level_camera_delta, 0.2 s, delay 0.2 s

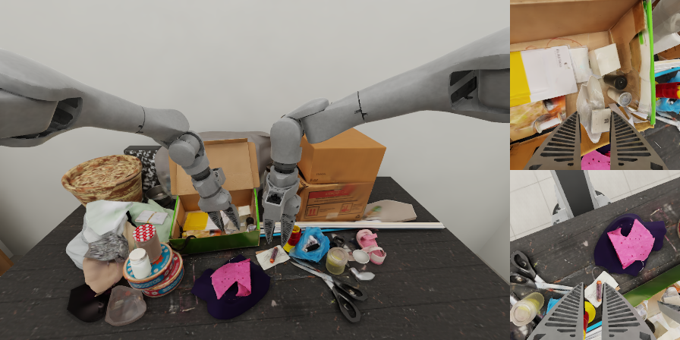R 68 491 429, -3 100 -6, -94 0 35, 31. L -86 545 536, 28 96 8, 95 -27 -15, 52. Base. Camera 649, 0 50 87, 100 -1 0

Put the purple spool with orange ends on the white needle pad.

R500500500500500500501 L512484533504503497497 B500500500
